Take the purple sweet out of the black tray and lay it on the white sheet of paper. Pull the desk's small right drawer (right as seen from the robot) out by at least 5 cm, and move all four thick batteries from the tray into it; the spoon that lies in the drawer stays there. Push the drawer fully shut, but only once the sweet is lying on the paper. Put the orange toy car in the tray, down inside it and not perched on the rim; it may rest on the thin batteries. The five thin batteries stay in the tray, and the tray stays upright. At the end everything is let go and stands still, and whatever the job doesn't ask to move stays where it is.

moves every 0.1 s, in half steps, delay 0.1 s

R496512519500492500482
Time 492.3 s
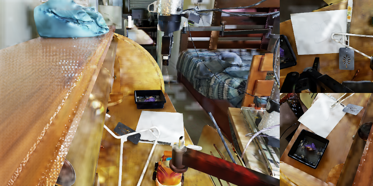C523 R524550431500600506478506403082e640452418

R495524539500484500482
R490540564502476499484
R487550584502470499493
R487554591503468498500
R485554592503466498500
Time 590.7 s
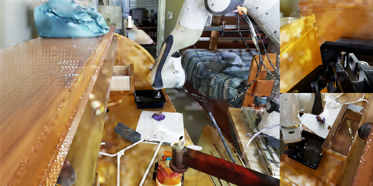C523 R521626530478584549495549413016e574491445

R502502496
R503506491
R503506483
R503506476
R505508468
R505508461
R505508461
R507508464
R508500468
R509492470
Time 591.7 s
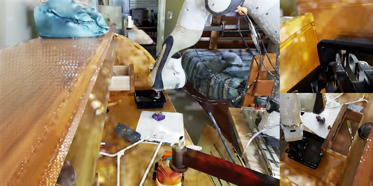C523 R521626528478584550495550414016e573491444

R510478472
R510464472
R509462474488498496510
R509460474478498496510
R512458478464496493507
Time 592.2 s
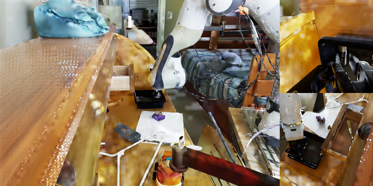C523 R521624528479584549496550413022e573490442

R511454481454492493500
R507454481457490493500
R500456483461490495500
R500468478472490497500
R498480475482492498500
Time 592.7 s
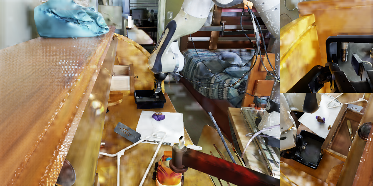C523 R522618528482594528499528404026e578483441

R499488477490492500500
R499490477493492500500
R497490478493494500500
R497490478493494500500
R497488481496494501500
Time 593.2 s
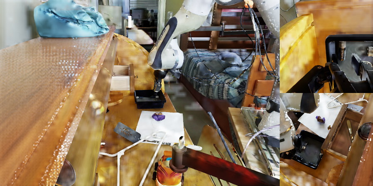C523 R522618527483595525501525403026e580482441

R498488487
R500492490
R503496491
R504500492
R504502495
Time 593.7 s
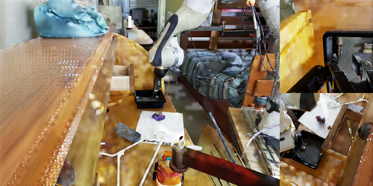C523 R521617525482596523503524403026e581480441

hold
hold
R501500504
R499500506
R499500506
R499500506
R499500506
R499500506
R498500504
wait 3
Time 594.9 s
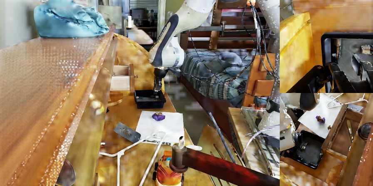C523 R522617525482596523503524403026e581480441

hold
R499510506503500501500
R498520511507500500500
R497528514510500500500
R497538514512500499500
R498542511509500499500
R498542511507498500500
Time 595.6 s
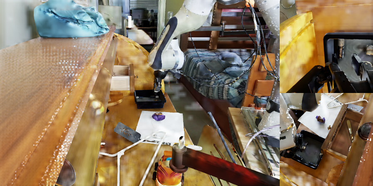C523 R522619526482594528501529404026e579482441

R498532511
R496528512
R493526512
R491524511
R491526508
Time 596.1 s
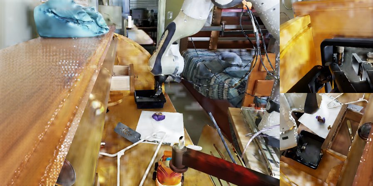C523 R522623527482594530501531405026e578485443

R491528508
R491528508
R492522510
R492518510
R491514508
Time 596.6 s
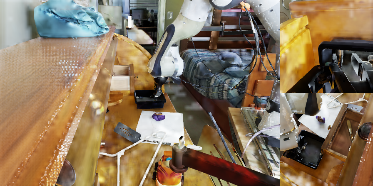C523 R522625527482594530501531405026e577486444

R493512507
R493512507
R493512507
R494510506
R496508505
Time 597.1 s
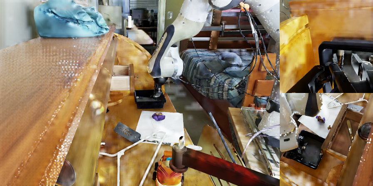C523 R522626528481594530502531405026e577487445

R497504502
hold
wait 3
R501506494492500498500
R503508491482498498500
R504510488474496498500
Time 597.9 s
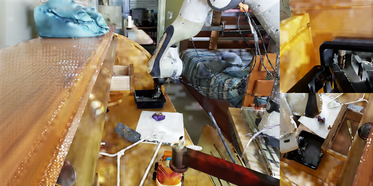C523 R521626528481594529502530405025e577487446

R506512484469496497500
R509510484476496497500
R509510484483496497500
R510508483489496495475
R510508483492498496475
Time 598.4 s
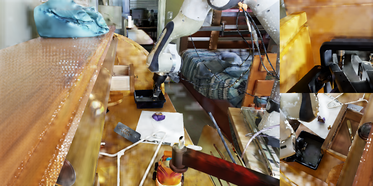C523 R520627528480596519503520402024e578487449

R512508485492498496478
R514506488495498496486
R514506488495498496488
R514506488495498496488
R514506488495498496488
R514506488495498496490
R514506488495498496490
R514506488495498496490
R514506488495498496490
R514490485495498496490
R512476482495498496490
R514454478495500496490
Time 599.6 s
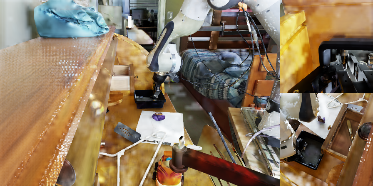C523 R520627528480596518504520402013e579486448

R514434474495500496490
R514418471
R514410467
R515428466494504499490
R518448469494506499490
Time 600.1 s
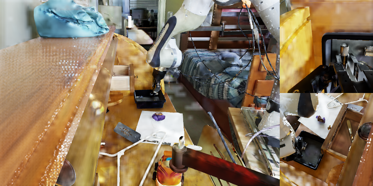C523 R520619526481597517507519402013e581482446

R519466475496506498490
R521476481498506497490
R518480483
R515478483
R510478483
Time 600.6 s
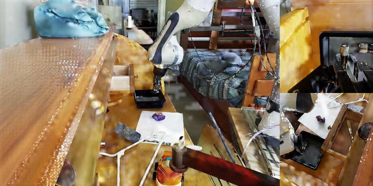C523 R521617525482597517506518402013e583480444

R507482488
R504488492
R503496498
hold
R499504503
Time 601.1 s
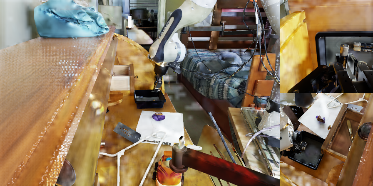C523 R522614523482597516504517402013e585477442

R498504504
R496504505
R496504505
R496504505
R496504505
R496504505
R496504505
R496504505
R496504505
R496504505
R496502505
R498502504
hold
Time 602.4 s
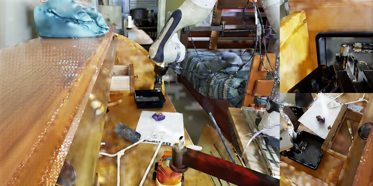C523 R522614523483597516504517402013e584477443

hold
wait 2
R485482488497498509490
R472468476493498519490
R448440455488496532490
R433414439486494543490
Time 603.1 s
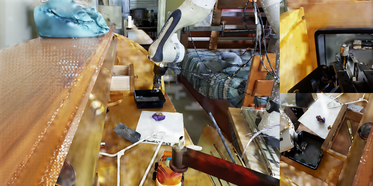C523 R520614522479597515504516401013e586477444

R434388427485492549490
R441372419486490551490
R467362411486490548490
R489358401487490545490
R505356393488490542490
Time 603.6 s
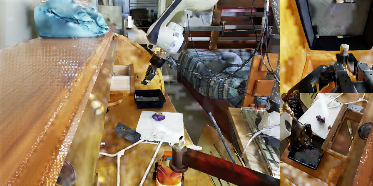C523 R505596511452587505502507400013e597468445

R512354388486488541490
R497360389489490534490
R481368390491490526490
R459400404496492515490
R445432419496496508490
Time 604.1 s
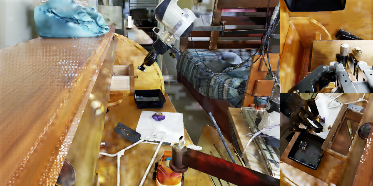C523 R499569495433574497506502400013e612458437

R435458433
R454480456
R442498474
R431516487
R412528492
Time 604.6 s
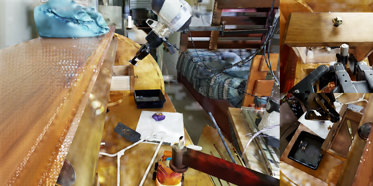C523 R488562486431573494508499400013e612458434

R426530494
R420536496
R417540496
R422536495
R426540494
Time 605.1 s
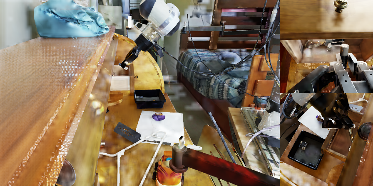C523 R475567485432573494508499400013e602463438

R435542496
R445540496
R454536497
R462530497
R468524495
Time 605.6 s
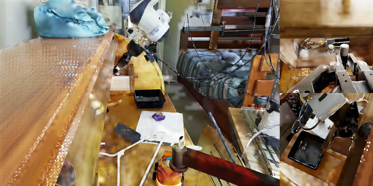C523 R467573485432573494508499400013e595468440

R472520495
R474518494
R477518494
R478520493
R480520492
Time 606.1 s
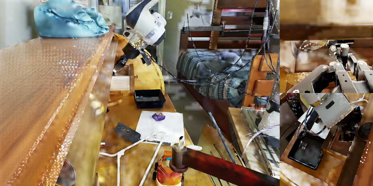C523 R463576485432573494508499400013e591471441

R484514491
R487510492
R492506491
R494504492
R494504492
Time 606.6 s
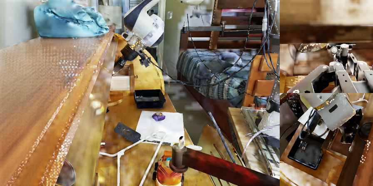C523 R461577485432573494508499400013e589473442

R494504492
R497504492
R498504494
hold
hold
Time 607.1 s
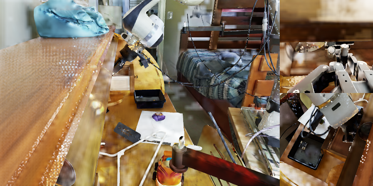C523 R461578484432573495507500400013e589473441

R502500503
R502500503
hold
hold
hold
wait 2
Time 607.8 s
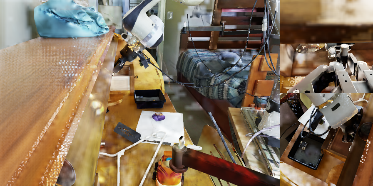C523 R461578484432574495507500400013e589473441

hold
R500500500500500500514
R500500500500500500514
R500500500500500500514
R500500500500500500506
hold
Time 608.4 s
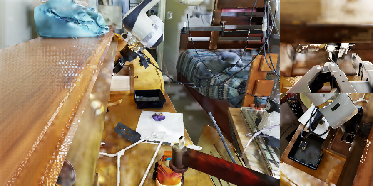C523 R461578484432574495507500400027e589473441

R499500498
R499500498
R499500498
R499500498
R499500498
R499500498
R520482501
R540464502
R571444505
R600426502
R620430499
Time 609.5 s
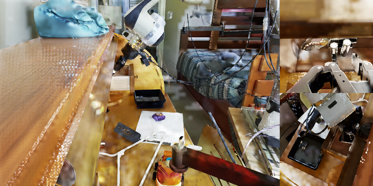C523 R465574486432573497505501400027e593470440

R630440496
R634454494497494499500
R607470490497494499500
R604478490498492501534
R607484490500492500534
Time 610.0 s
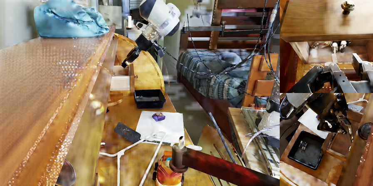C523 R481566489432573497504500400029e606461437

R615486495500494500532
R595486494500494500524
R590504494501494504516
R588524494500492507508
R593544498500492510500
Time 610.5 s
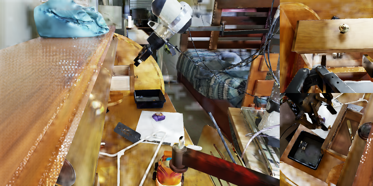C523 R495566490432573497504500400061e613458435

R567564498500494507500
R535576495501494504500
R509572492502494503500
R467558491501494502500
R437540492501494502500
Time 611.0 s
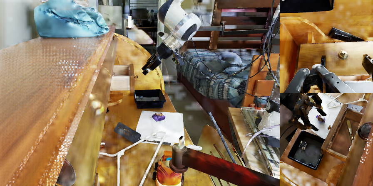C523 R503577490430571496504499400061e613458436

R416520494504494502500
R413510496504496502500
R411508497
R408508499
R400508498
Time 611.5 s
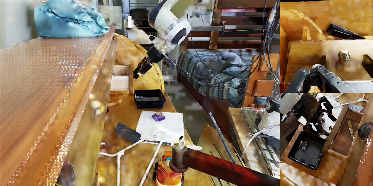C523 R489580488429570494507499400061e603463439

R392508498
R412508499
R415508499
R423508501
R429506502
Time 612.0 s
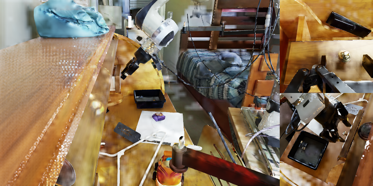C523 R474580487429571494507499400061e595468441

R446506503
R453506503
R461506502
R468504502
R471502503
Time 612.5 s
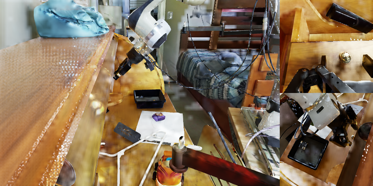C523 R466581487429571494507499400061e590472441

R472502502
R472502502
R472502502
R472502502
R467500501
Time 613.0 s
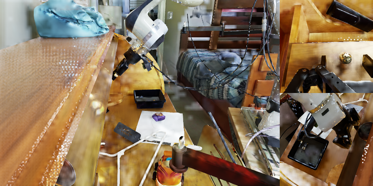C523 R464581487430571495506499400061e588473442

R466498499
R466498499
R466496499
R467496498
R467496498
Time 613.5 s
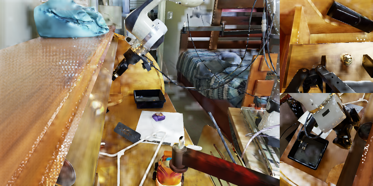C523 R464582487430572495506499400061e589473442

R467496498
R467496498
R467496498
R466496496
R492494498
R517492500
R547490497
R576490492
R601488489
R606488464508484494521
R602488441512470489521
R588490412516460484519
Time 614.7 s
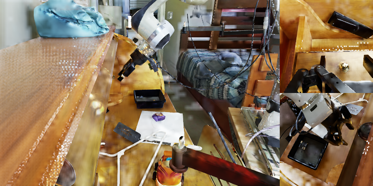C523 R475582486432573496508502400072e593469440

R576496395517456482511
R561496408513464484500
R557500406510466483500
R560502406512464482500
R554502423509470484500
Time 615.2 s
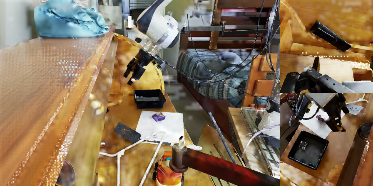C523 R482583471441580489531509405082e599464435

R557502416510470483500
R559502412512468482500
R554500423512472485500
R556500419510470483500
R559500416512468482500
